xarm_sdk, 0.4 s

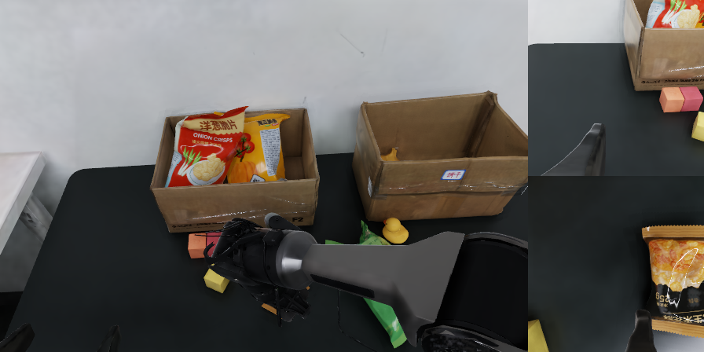R 293 38 61, 19 -19 -96, -65 -76 2, 58. L 174 282 222, 93 -8 -35, -7 -100 4, 100. Camera 21 44 656, 67 2 -74, -1 -100 -4
right.set_servo_cartesian([293.2, 38.4, 61.3, 178.7, -15.8, -40.6])
right.set_gripper_position(489)
left.set_servo_cartesian([173.8, 281.7, 221.8, 172.8, -69.2, 2.7])
left.set_gripper_position(850)

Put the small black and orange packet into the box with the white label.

right.set_servo_cartesian([302.3, 30.7, 32.4, 179.2, -15.5, -41.2])
right.set_gripper_position(491)
left.set_servo_cartesian([173.9, 281.7, 221.9, 172.8, -69.2, 2.7])
